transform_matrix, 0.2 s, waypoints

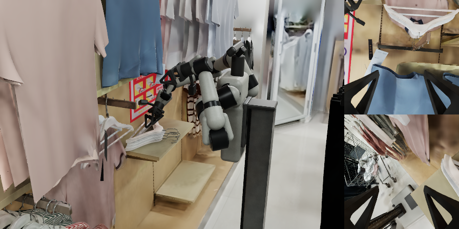R 453 -18 184, 10 75 -65, 68 -53 -50, 89. L 246 222 521, 90 -2 -43, -1 100 -8, 89. Camera -392 1670 929, 37 -87 -34, -92 -39 0
right matrix: 0.726 0.680 0.102 0.453 0.394 -0.533 0.749 -0.018 0.564 -0.504 -0.655 0.184; gripper: 0.089
left matrix: -0.430 -0.010 0.903 0.246 -0.073 0.997 -0.023 0.222 -0.900 -0.076 -0.430 0.521; gripper: 0.089

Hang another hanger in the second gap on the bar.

right matrix: 0.641 0.766 0.054 0.474 0.580 -0.530 0.619 -0.041 0.502 -0.365 -0.784 0.184; gripper: 0.090
